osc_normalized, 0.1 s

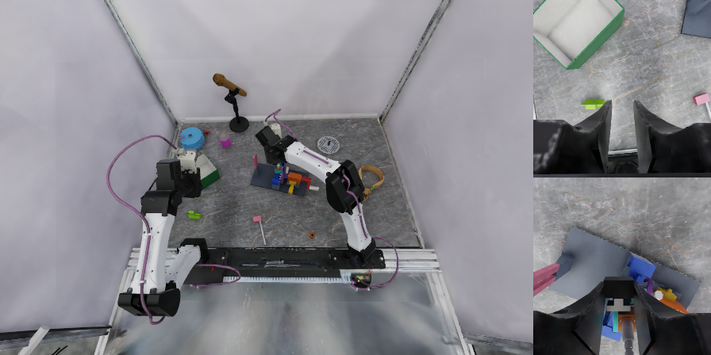R 406 12 126, 61 7 -79, 15 -99 3, 30. L 216 294 236, 71 -6 -70, -10 -99 -1, 22. Camera -173 0 971, 50 5 -87, 1 -100 -5

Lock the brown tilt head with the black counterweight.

[-0.005, -0.008, -0.015, 0.000, 0.000, 0.000, 1.00, 0.000, 0.000, 0.000, 0.000, 0.000, 0.000, 0.47]
